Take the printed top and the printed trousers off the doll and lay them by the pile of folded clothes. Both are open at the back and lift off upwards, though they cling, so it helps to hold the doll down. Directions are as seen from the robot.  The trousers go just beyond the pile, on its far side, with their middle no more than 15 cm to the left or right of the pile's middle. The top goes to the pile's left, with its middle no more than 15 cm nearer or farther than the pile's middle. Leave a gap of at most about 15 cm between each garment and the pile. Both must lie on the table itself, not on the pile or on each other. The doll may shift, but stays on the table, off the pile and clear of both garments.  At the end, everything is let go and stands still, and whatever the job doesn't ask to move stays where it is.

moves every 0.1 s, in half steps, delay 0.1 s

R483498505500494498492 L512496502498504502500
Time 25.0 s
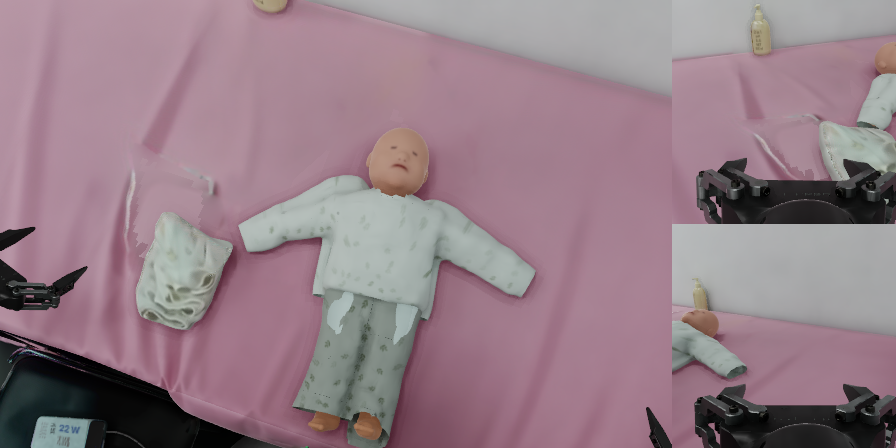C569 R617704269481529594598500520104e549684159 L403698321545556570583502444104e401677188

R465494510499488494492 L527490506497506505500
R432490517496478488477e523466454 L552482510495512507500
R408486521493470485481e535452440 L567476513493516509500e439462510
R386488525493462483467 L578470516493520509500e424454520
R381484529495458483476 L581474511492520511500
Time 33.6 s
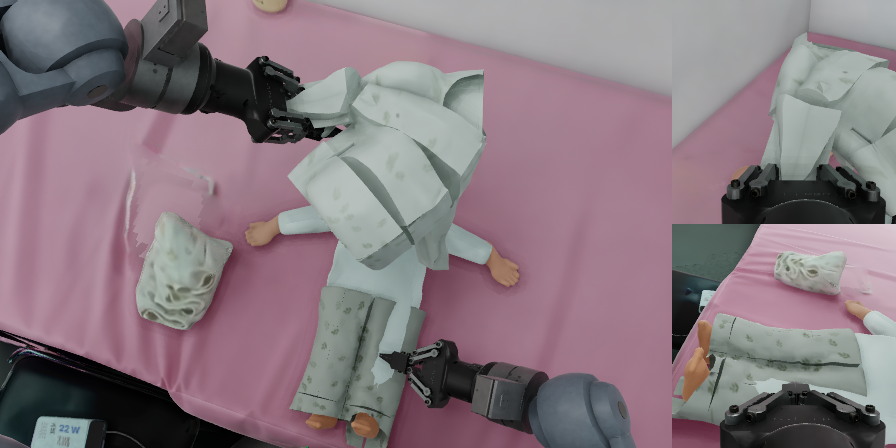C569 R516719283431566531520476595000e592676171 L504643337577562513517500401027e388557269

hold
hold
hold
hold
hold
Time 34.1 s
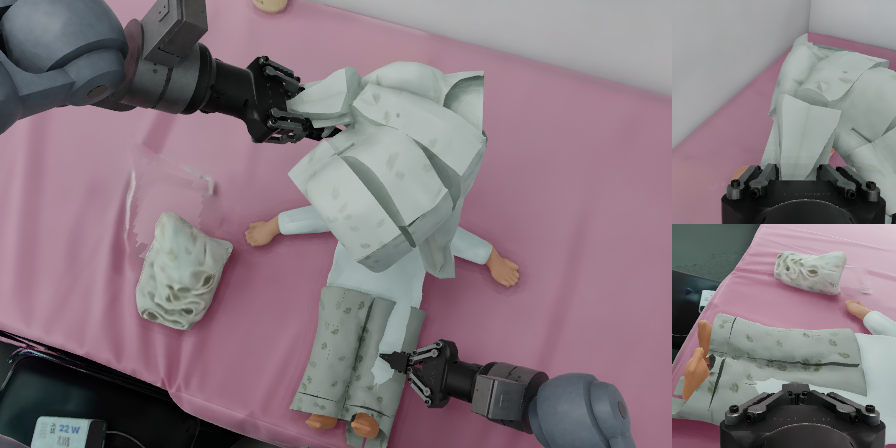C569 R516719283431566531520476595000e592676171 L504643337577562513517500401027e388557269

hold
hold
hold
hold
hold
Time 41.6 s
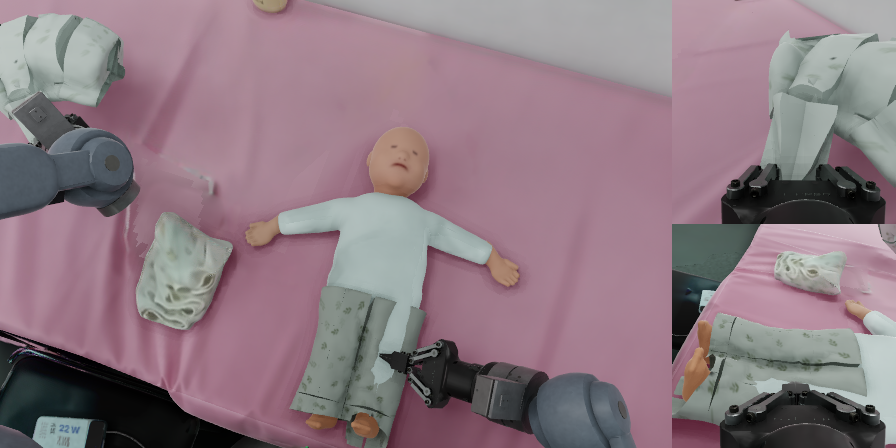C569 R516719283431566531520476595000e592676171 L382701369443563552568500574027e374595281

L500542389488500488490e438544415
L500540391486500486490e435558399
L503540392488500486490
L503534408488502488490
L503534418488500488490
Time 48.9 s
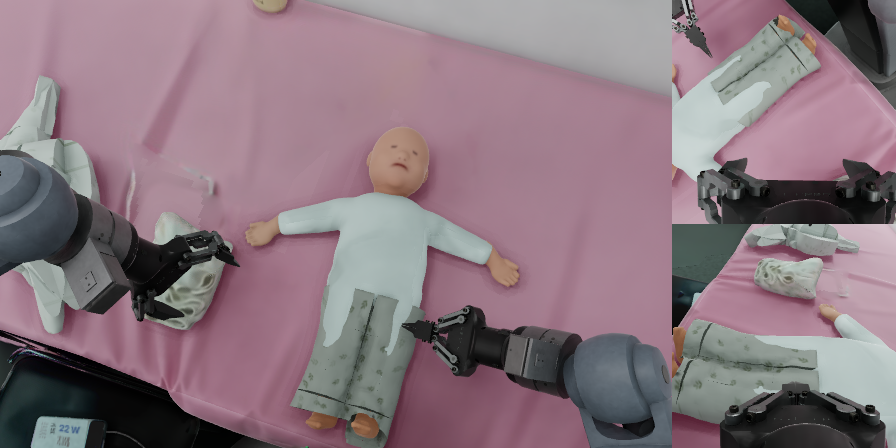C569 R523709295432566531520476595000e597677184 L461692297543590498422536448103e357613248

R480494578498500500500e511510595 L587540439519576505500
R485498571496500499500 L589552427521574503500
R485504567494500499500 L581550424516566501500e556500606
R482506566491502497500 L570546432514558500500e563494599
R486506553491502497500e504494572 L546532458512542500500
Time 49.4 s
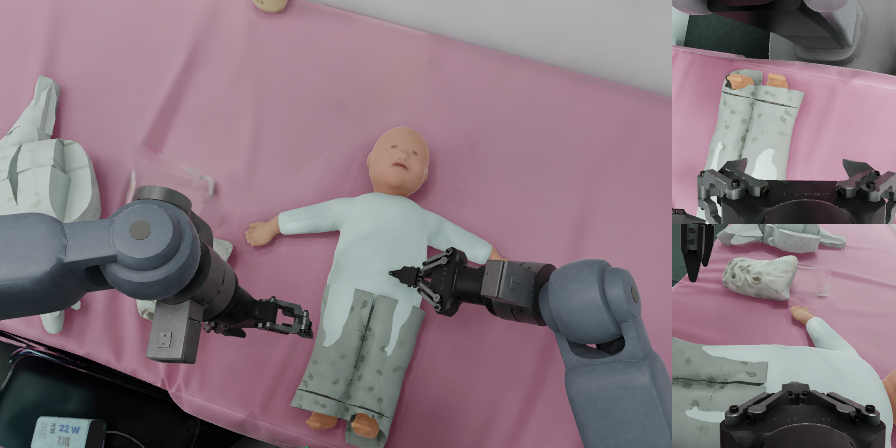C569 R519709313433568529521480596000e597681207 L482703283535593490408536513103e369616277

R489502542e509488557 L531522467506528501500
R498502523 L516512483504512499500
R495500507 L505504491
R494496499 Le500492502
R496496499 Le503492504
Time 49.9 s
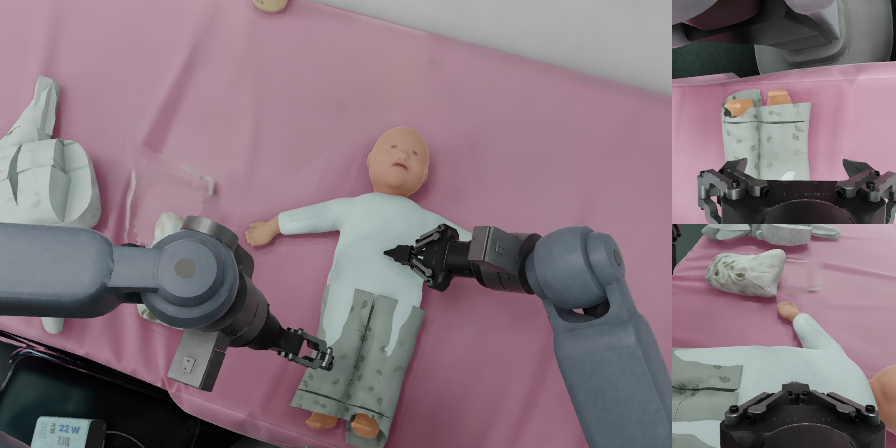C569 R518710320434570527521483596000e598680216 L487707278533594489411535531103e376616287

R496494501
R496494501
R496496501
hold
hold
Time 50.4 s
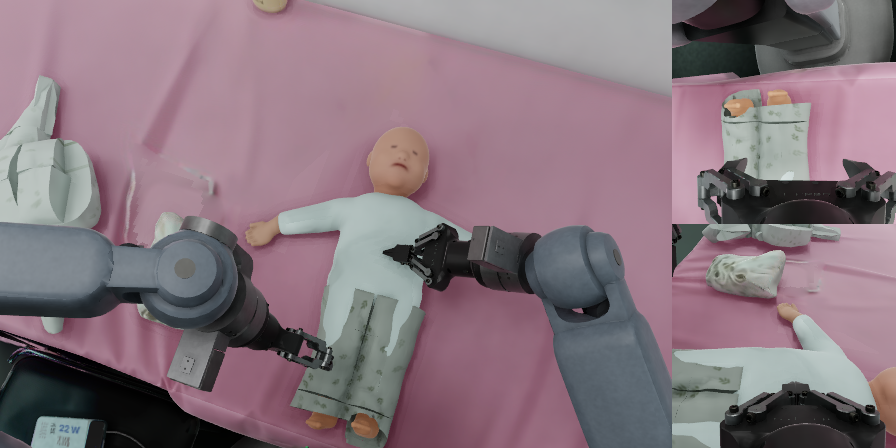C569 R517710320434570527521483596000e598680217 L487707278533594489411535530103e376615287

hold
hold
R500508500 L510518496500500500496
R500516500 L517536491
R502524498 L521554482496498501489
R501526496e508494499 L525564482496496501491e546510545
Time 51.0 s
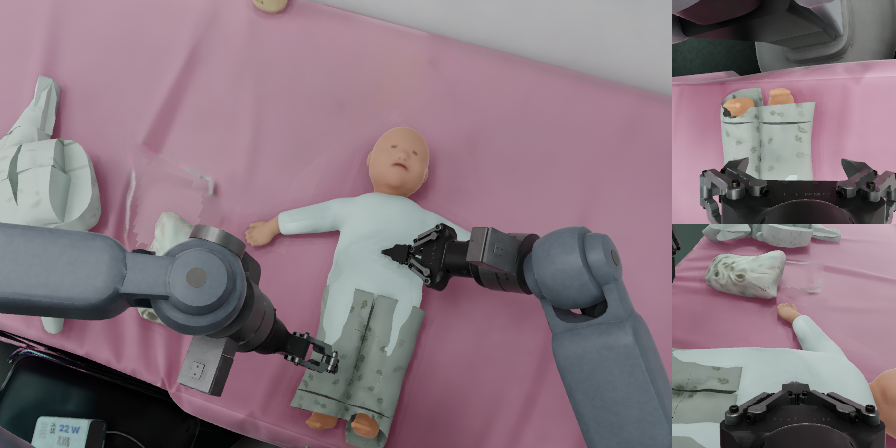C569 R517711320433569528521482596000e597680216 L490712277534594489411535530099e379617290

R502524498e510492498 L520554485498498502493e543498542
R504524497 L509540494
R504514499 L510532498
R504508497 L509534494
R504508497 L509534494e532490525
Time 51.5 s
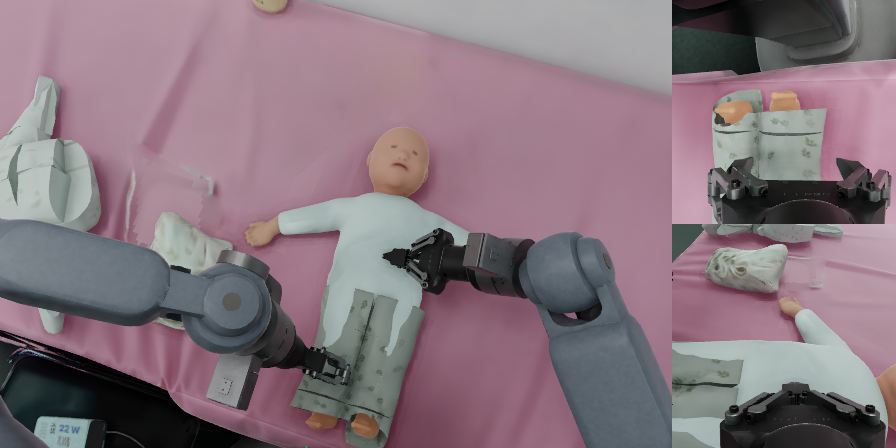C569 R517715320433569528521482596000e598680215 L494723274533594489411535529091e387619298

R504508497 L509534494e535484527
R502506498 L503518504500500502460
R502504498 L497510505500500502460
L490510504500500502460
L485512505501498504460
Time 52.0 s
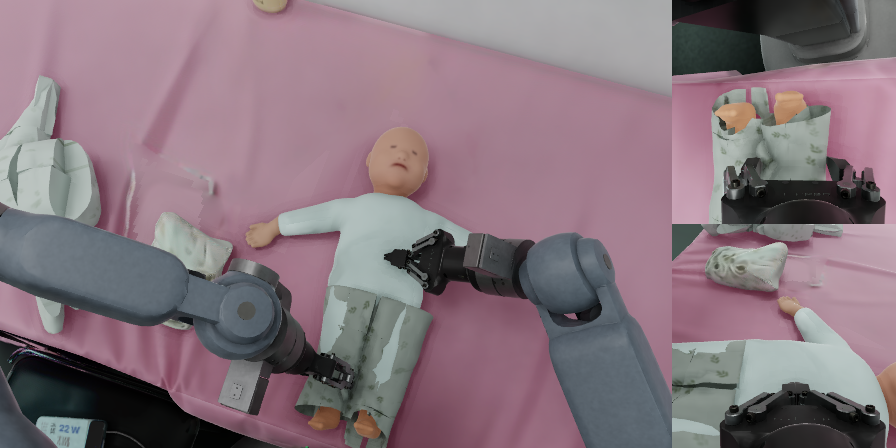C569 R517715320433569527521482596000e598680215 L498726273535593489412537529069e392618302

L486512502499498504460
L486510502499498504460
L488510504501500504460
L488510504501500504460
L488510502501500504460
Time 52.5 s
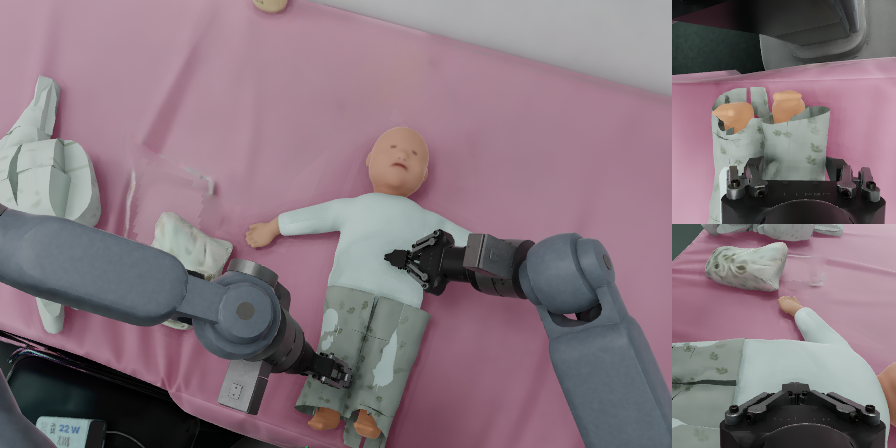C569 R517715320433569527521482596000e598680215 L498726273535593489412537529065e392618301

L488510502
L488510502
L488510502
L488510502
L488510502
L488510502
L488510502
L488510502
L490496502
L490482502
L494468501
L504460499e500470502
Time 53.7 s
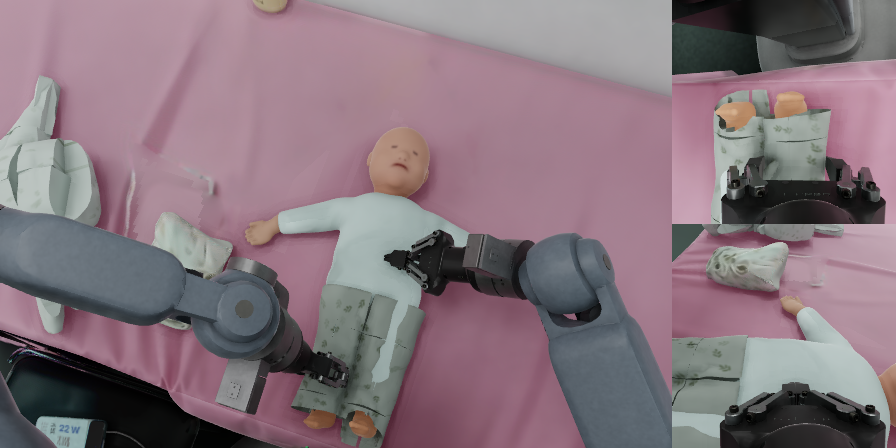C569 R517715320433569527521482596000e598680215 L496725273533594489411535528065e392617301

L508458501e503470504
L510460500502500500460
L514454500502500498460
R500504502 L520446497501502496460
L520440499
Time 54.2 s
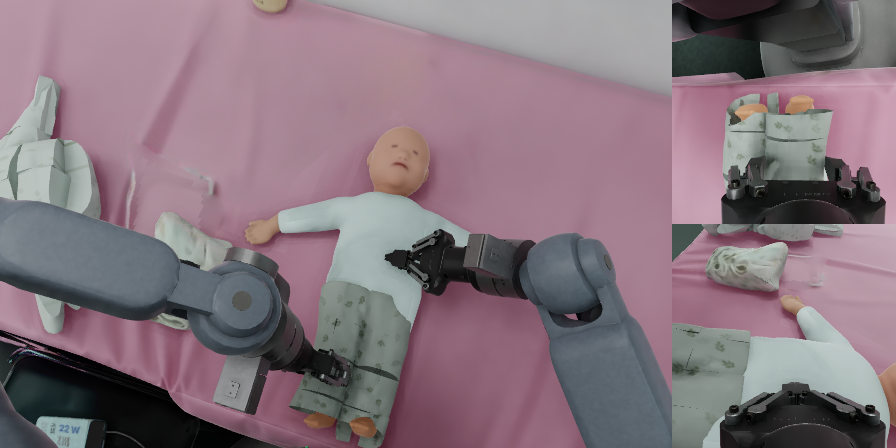C569 R517715320434570527521482596000e598680215 L497715273533594488411535528059e392611301

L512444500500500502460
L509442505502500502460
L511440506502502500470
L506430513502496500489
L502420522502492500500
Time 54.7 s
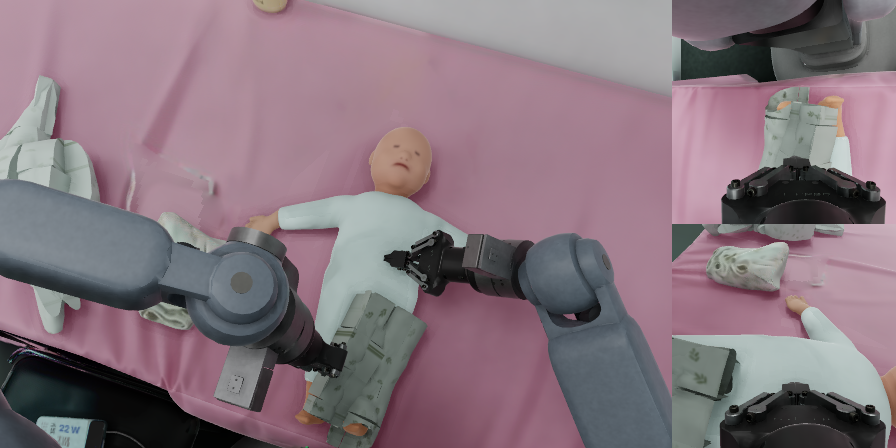C569 R517716320433570527521483596000e598680215 L500699272533594488410535527000e392603301

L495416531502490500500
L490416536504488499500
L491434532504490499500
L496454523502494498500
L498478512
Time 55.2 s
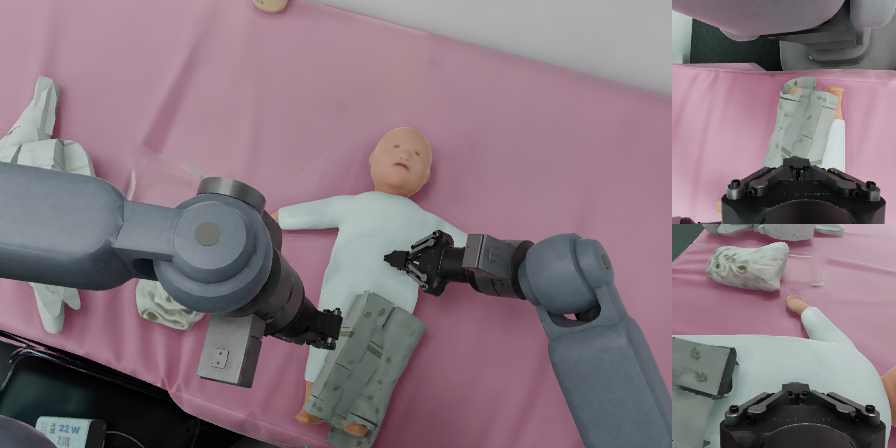C569 R517716320433570527521483596000e598680215 L499681278534594491408535520000e386596295

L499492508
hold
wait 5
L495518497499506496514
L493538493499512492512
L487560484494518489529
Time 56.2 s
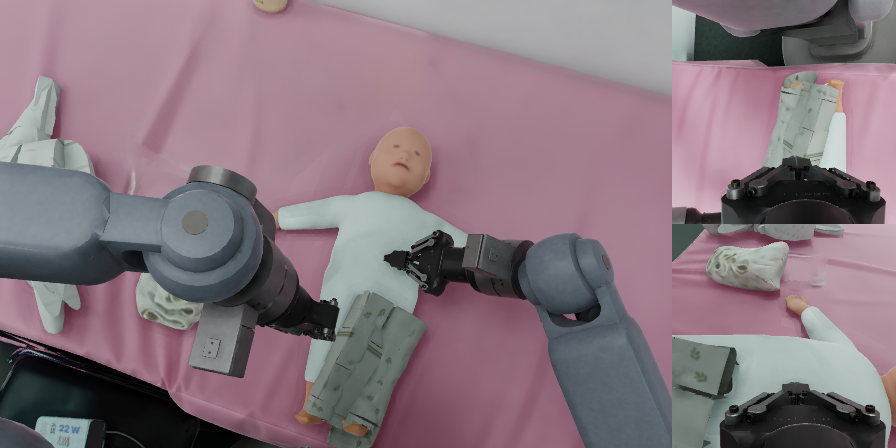C569 R517716320433570527521483596000e598680215 L498681280536593492410537522006e383597293

L485568480492522485521
L483572481489522484532
L483572483492522485522
L486560486492516489524
L490546487492512491514
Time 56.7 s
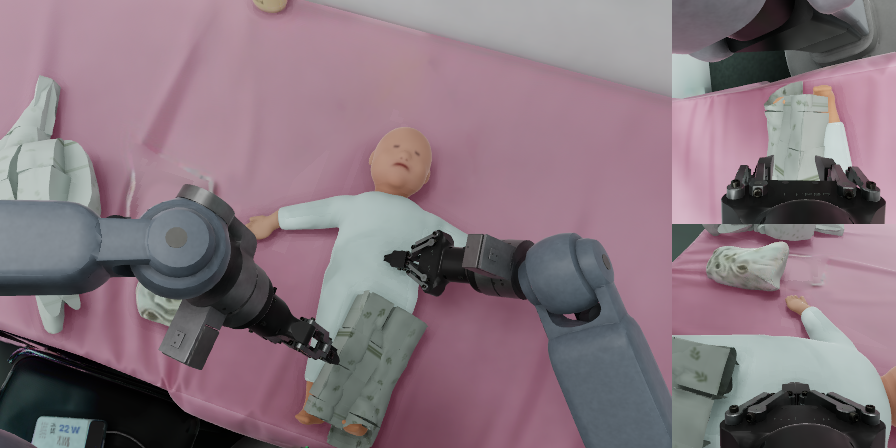C569 R517716320433570527521483596000e598680215 L495697277546587479422550538049e375608286

L495526493495506495508
L497510494
hold
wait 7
L502504500
L504508497
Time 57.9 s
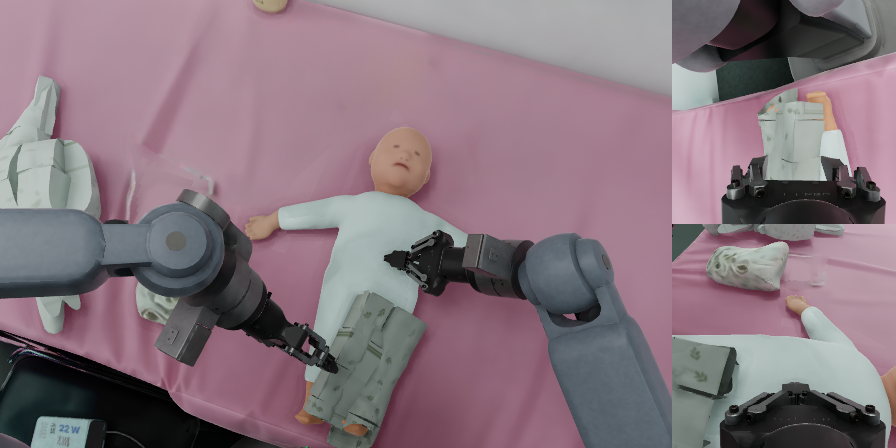C569 R517716320433570527521483596000e598680215 L494702276547584475425554539059e374611284

L506510497
L506508499
L506508499
L506510499
L506510497
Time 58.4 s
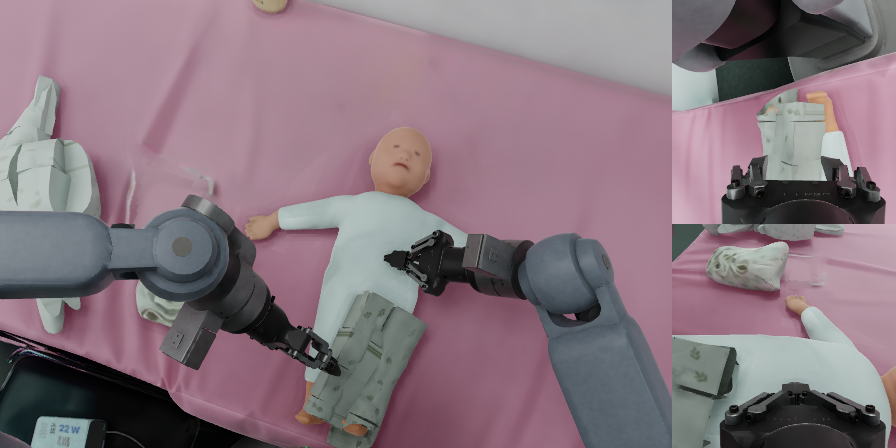C569 R517716320433570527521483596000e598680215 L495704275547584475425554539059e375612286

L506508499e510490511
L506508499e510490513
L504508501
L506508501
L506508499
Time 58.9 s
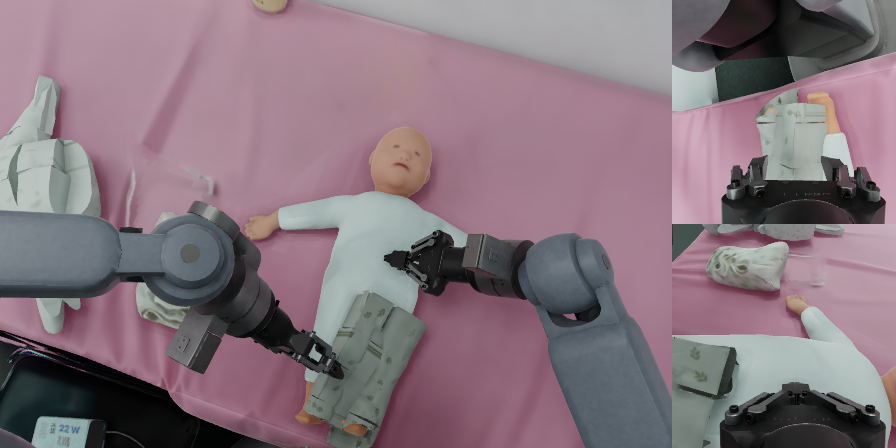C569 R517716320433570527521483596000e598680215 L496706274547584475425554539059e377611288

L506508499
L506510499
L506510499
L504508499
L506508499
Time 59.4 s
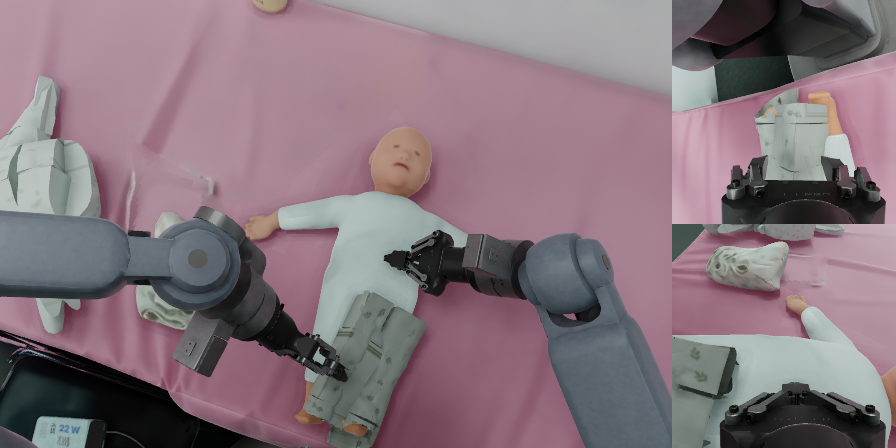C569 R517716320433570527521483596000e598680215 L497708274547584475425554539059e378612289

L506510499e512494512
L506510497e512492512
L504508501
L506508501
L506508501
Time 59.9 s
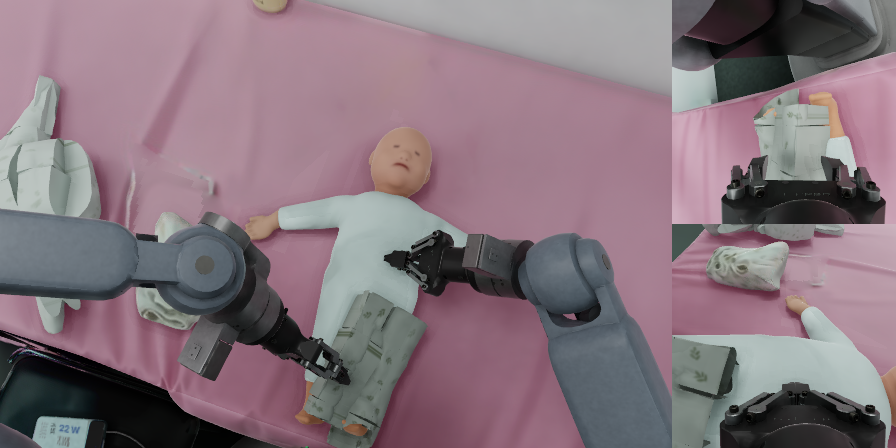C569 R517716320433570527521483596000e598680215 L499710273547584475425554539059e380612291

L506510499
L506508499
L506508499
L506510499
L506510499
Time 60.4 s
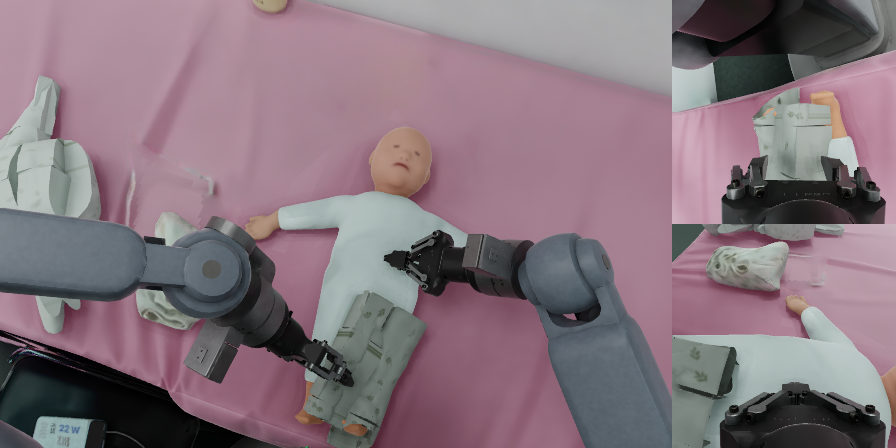C569 R517716320433570527521483596000e598680215 L500712272548584475425554539059e382613293

L506508499
L506508499
L506510499
L506510497
L506508499
